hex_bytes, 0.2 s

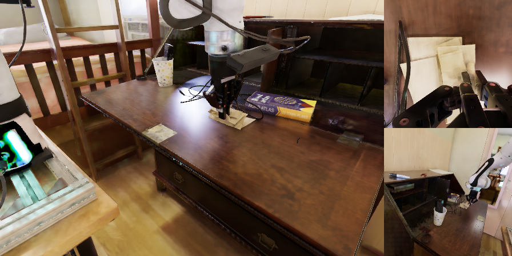R 86 252 542, 7 100 5, -76 9 -64, 9. Camera 284, -1 48 88, 100 2 0

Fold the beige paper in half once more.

8008007FA800800800FFD
